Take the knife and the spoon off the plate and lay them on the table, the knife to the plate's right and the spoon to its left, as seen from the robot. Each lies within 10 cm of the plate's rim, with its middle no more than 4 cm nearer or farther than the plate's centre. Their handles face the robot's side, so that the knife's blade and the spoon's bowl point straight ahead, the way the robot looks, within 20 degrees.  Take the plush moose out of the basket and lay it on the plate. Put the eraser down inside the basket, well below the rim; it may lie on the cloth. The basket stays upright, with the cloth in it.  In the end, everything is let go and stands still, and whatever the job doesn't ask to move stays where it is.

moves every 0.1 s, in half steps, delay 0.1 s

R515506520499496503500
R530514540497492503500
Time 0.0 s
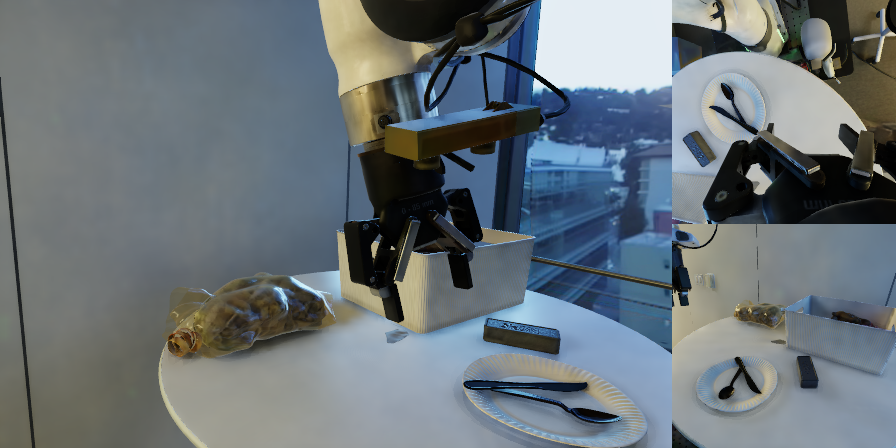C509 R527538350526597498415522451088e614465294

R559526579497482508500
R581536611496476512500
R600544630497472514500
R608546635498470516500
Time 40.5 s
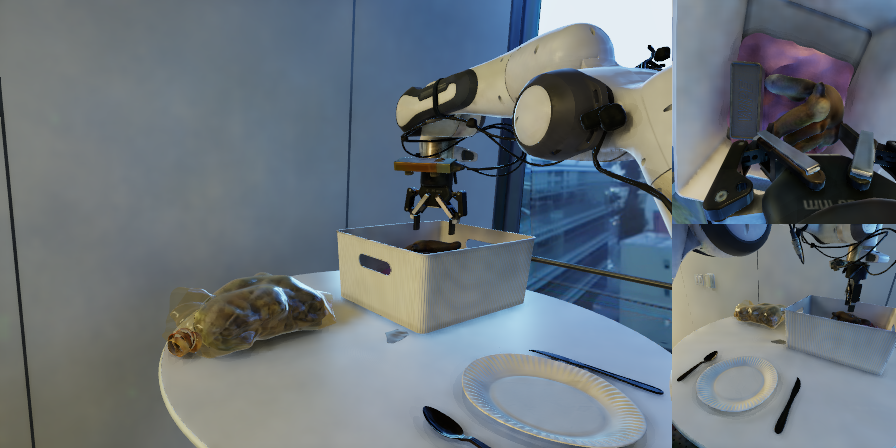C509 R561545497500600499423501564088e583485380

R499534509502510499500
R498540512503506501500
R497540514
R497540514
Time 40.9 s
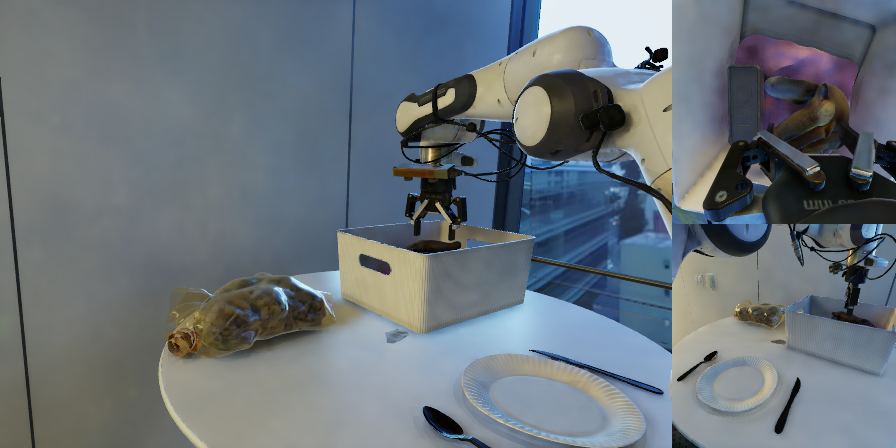C509 R562549496500600498425502567088e583485380

R496538512
R496530512
R496526512
R495524513
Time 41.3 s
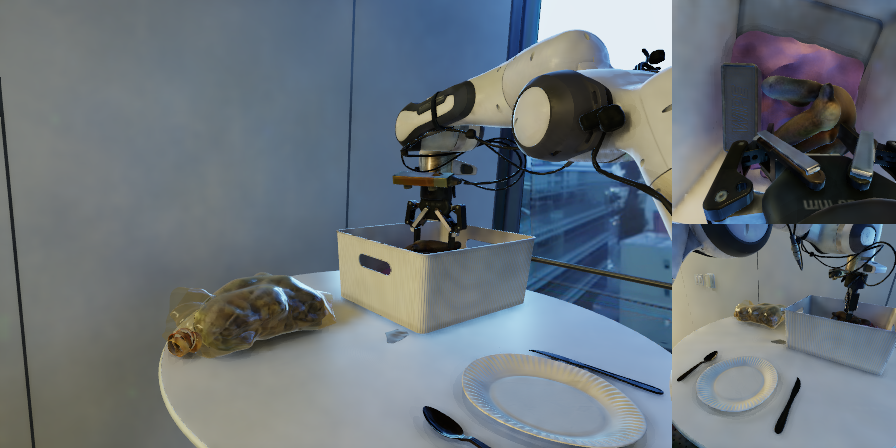C509 R562553496501600498426502567088e583485380

R494526511
R494524511
R494524511
R496518510
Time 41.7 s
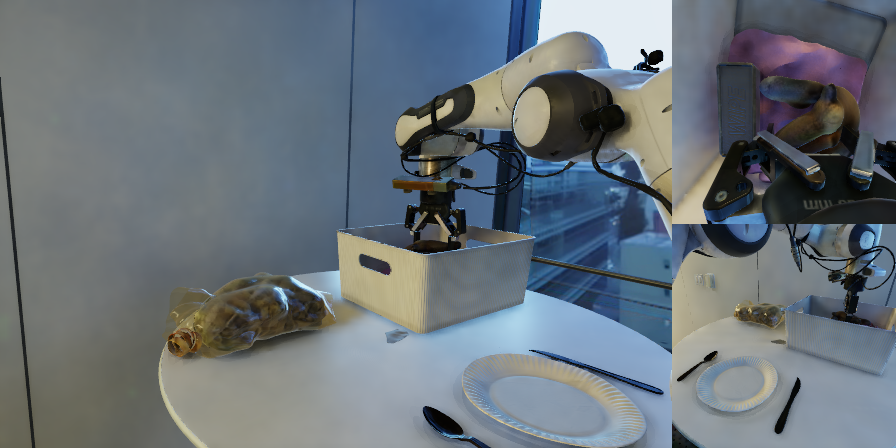C509 R562556497500600498426502567088e583485380

R496514512
R496510512
R496508512
R496508512
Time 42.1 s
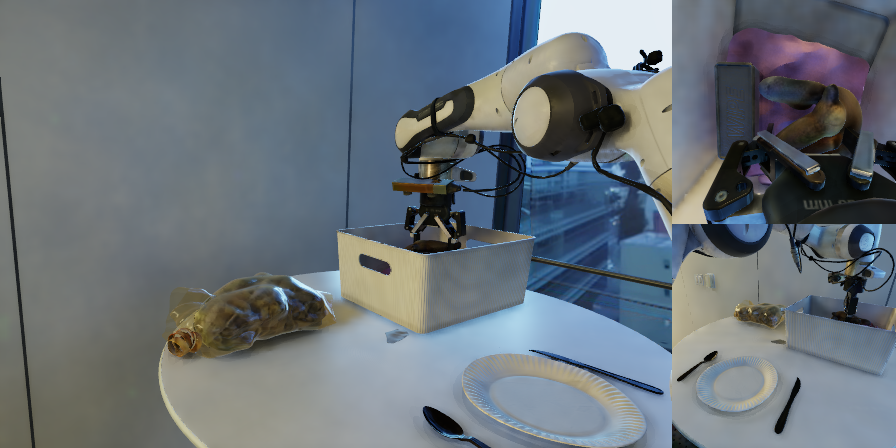C509 R562556496500600498426502567088e583485380

R496508512
R497508508
R498506505
R499504503
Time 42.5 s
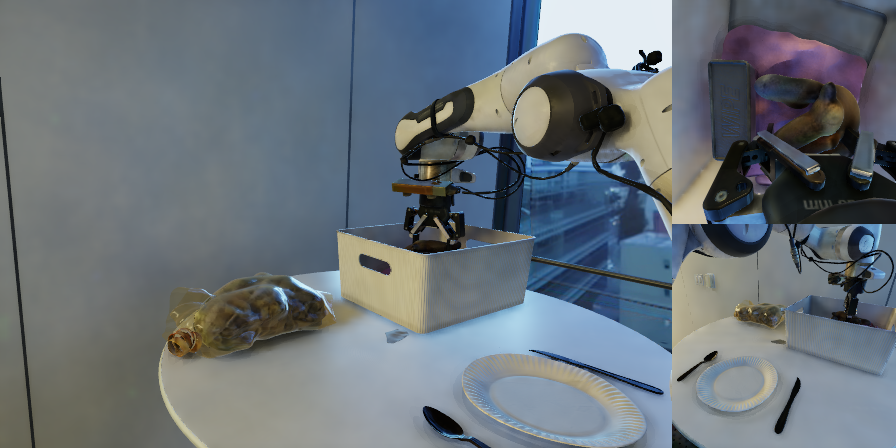C509 R561557498500600499426500567088e583485380

hold
hold
hold
R500498500499500498460
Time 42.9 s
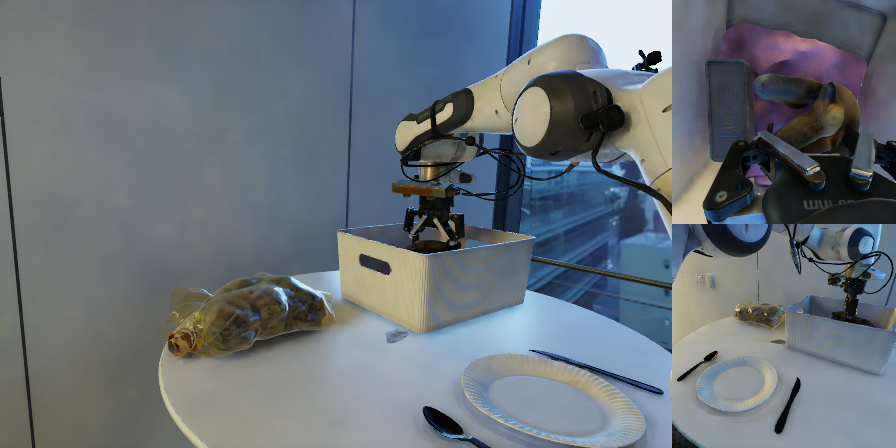C509 R561558498499600500426500567088e583485380

R500498500499500498460
R500498500499500498460
R502498499499500498460
R502500499499500498460
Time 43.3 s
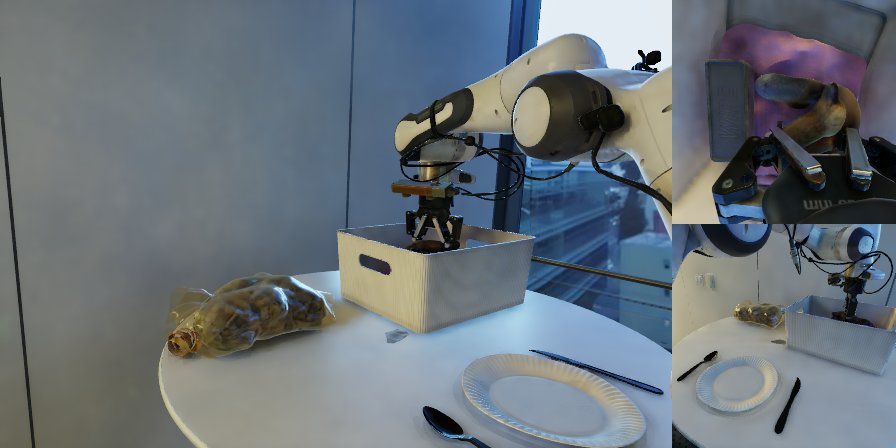C509 R561557498500600500426500567062e583485380

R502500499499500498460
R502500499499500498460
R502500499499500498460
hold
